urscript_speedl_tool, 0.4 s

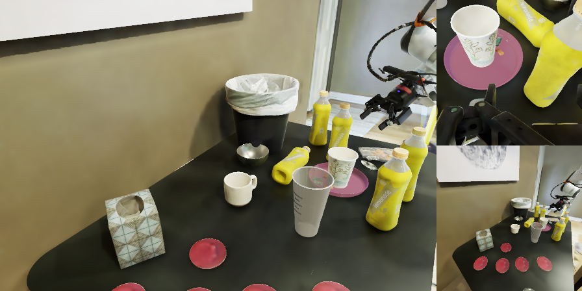R 506 401 891, -76 63 -17, -25 -4 97, 88. Camera 564, -2 46 89, 100 5 0

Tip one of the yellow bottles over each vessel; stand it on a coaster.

speedl(in_tool([-0.036, 0.038, 0.017, -0.10, 0.09, 0.11]), a=5)
rq_move(1)
